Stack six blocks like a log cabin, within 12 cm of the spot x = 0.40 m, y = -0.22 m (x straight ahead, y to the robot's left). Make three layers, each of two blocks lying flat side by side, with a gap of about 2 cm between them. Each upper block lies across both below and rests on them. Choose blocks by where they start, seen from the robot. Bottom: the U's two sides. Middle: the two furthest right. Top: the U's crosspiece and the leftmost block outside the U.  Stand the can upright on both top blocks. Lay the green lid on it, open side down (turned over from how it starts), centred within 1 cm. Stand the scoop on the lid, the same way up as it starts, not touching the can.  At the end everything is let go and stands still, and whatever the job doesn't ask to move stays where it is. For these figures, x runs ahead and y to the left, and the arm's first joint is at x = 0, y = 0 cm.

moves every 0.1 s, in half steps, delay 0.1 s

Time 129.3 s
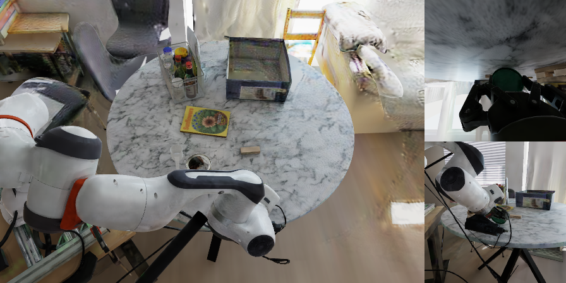C553 R526726381496556583400499495082e424630325

R508526472
R507526474
R506530471
R505532469
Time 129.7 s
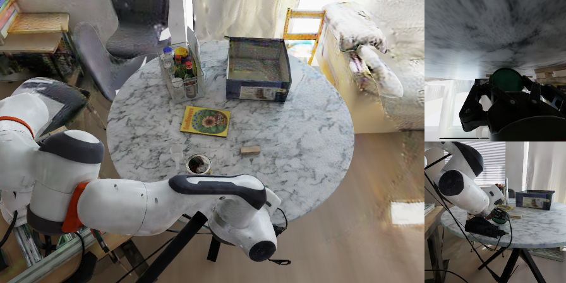C553 R526726380496554584400499495082e424633325

R504536466
R502534470494502499490
R501536467494500499490
R498538465491500500490
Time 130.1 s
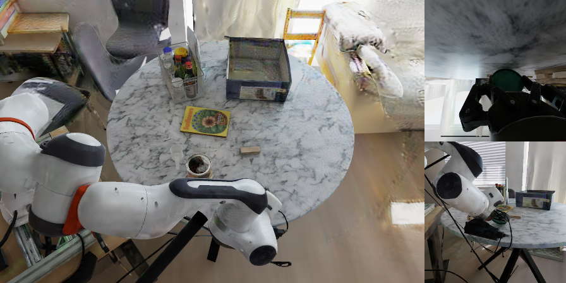C553 R527727379496553585400500496082e424634325

R497540462491500500490
R498538465491500500490
R496536469491500500490
R496534473491498500490
